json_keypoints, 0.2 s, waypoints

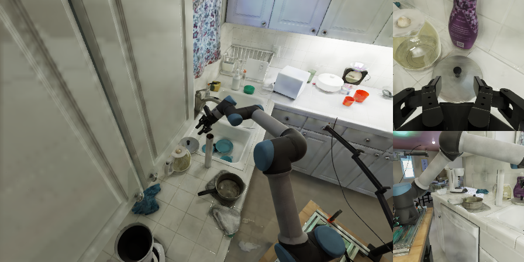R 860 -23 152, 30 64 -71, 91 -42 0, 50. Camera 156 572 1096, 54 -44 -72, -63 -77 0
{"arm": {"points": [824.0, -98.9, 237.7, 828.4, -7.8, 152.3, 891.5, -37.4, 152.5]}}

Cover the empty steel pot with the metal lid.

{"arm": {"points": [835.3, -69.9, 187.2, 839.5, 21.7, 102.3, 902.9, -7.7, 102.5]}}
